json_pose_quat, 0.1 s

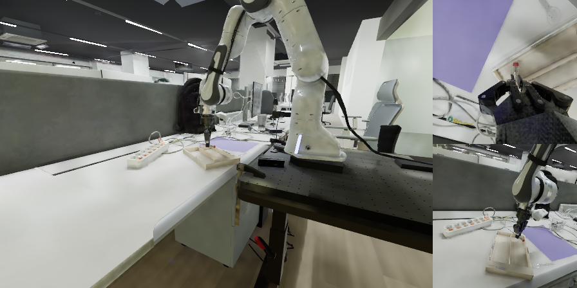R 473 -29 44, 1 0 -100, -45 89 0, 14. Camera -58 827 300, 47 -85 -24, -87 -49 1
{"arm": {"position": [0.473, -0.029, 0.044], "rotation": [0.003, -0.230, 0.973, 0.001], "gripper": 0.014}}

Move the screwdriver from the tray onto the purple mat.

{"arm": {"position": [0.459, -0.079, 0.084], "rotation": [-0.035, -0.230, 0.973, -0.009], "gripper": 0.000}}
